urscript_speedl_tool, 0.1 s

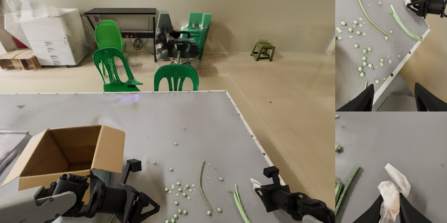R 366 644 314, -16 72 68, 97 -2 25, 20. L -44 484 192, 76 63 15, 59 -58 -57, 49. Base. Camera 693, 0 63 78, 100 -1 0

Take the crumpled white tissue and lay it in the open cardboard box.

speedl(in_tool([0.032, -0.130, -0.060, 0.20, 0.25, -0.37]), a=5) # right
rq_move(213) # right
speedl(in_tool([0.053, -0.007, -0.036, 0.07, 0.09, 0.08]), a=5) # left
rq_move(111) # left
set_base([0.000, 0.000, 0.00])
